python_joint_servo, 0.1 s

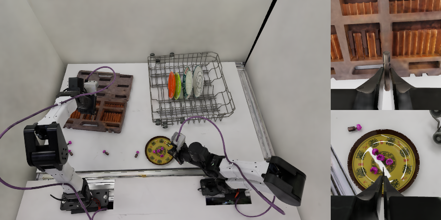R joints 54 55 4 26 1 0, 167 -81 66, 55 73 -40, 80 -60 0, 2. L joints -1 102 75 -36 7 9, 397 282 101, 44 -13 -89, -21 -98 4, 11. Camera -166 -9 984, 52 -7 -85, -10 -99 2
right.servo_j([0.942, 0.954, 0.078, 0.459, 0.014, 0.007])
right.gripper.move(0.002)
left.servo_j([-0.024, 1.774, 1.302, -0.636, 0.122, 0.149])
left.gripper.move(0.011)

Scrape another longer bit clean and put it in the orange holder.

right.servo_j([0.940, 0.957, 0.078, 0.453, 0.003, 0.008])
right.gripper.move(0.000)
left.servo_j([0.055, 1.907, 1.400, -0.573, 0.138, 0.249])
left.gripper.move(0.000)
